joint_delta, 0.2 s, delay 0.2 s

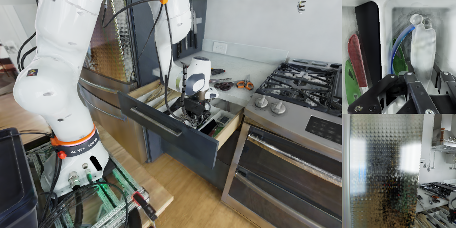R joints -26 31 12 -132 -17 162 -5, 499 -103 -130, 0 0 -100, -9 100 0, 27. Camera -57 -517 426, 55 60 -58, 73 -69 -2

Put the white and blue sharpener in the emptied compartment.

R500500500500500500500515
